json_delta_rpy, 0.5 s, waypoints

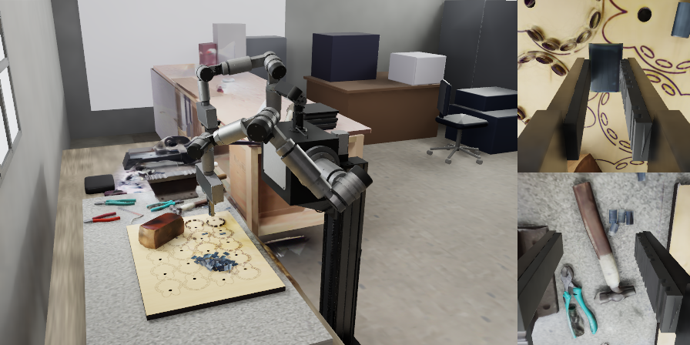R 332 -318 269, -8 0 -100, -1 100 0, 37. L 408 -43 97, -8 -22 -97, -12 97 -21, 15. Base. Head 0 51. Camera 796 1513 835, -33 -88 -34, -94 35 0

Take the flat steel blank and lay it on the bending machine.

{"right": {"position": {"x": 0.0, "y": -0.1, "z": -0.2}, "grip": 0.39}, "left": {"position": {"x": 62.9, "y": -50.1, "z": 203.2}, "rotation": {"roll": -29.5, "pitch": 28.1, "yaw": 25.6}, "grip": 0.09}, "head": {"pan": 0.0, "tilt": -0.1}}
